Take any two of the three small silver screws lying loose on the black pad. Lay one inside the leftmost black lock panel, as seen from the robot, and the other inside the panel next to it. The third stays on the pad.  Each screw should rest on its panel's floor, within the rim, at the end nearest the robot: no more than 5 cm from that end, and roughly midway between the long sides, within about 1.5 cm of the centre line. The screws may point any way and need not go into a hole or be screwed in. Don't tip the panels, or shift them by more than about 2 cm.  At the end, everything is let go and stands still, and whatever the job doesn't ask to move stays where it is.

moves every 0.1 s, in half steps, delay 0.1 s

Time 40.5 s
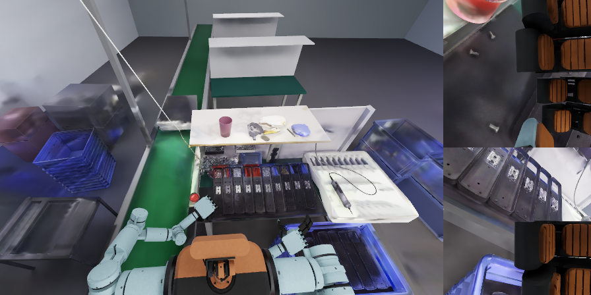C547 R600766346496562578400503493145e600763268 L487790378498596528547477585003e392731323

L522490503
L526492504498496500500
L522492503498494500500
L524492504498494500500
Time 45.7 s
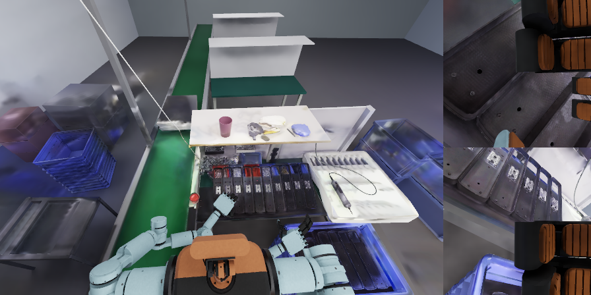C547 R600766346496562578400503493145e600763268 L514786383492597524528479594085e421738315

L490486500501502496540
L476496498503502497540
L470500497504500499524
L472502498505500497508
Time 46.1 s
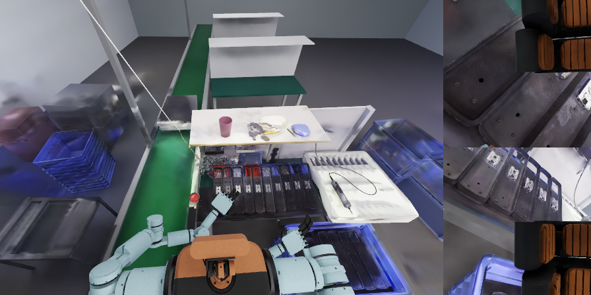C547 R600766346496562578400503493145e600763268 L510784383495597525528477593141e416738316

L472502498503502497500
L480502497
L478500499503502497500
L474500498505502495500
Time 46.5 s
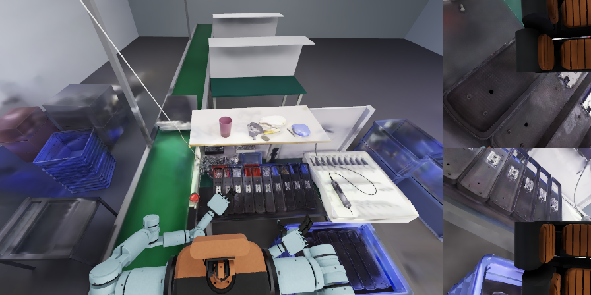C547 R600766346496562578400503493145e600763268 L505784383498596527529474592141e410739316

L472502498
L472500496504500499500
L472500498505502497500
L480502497
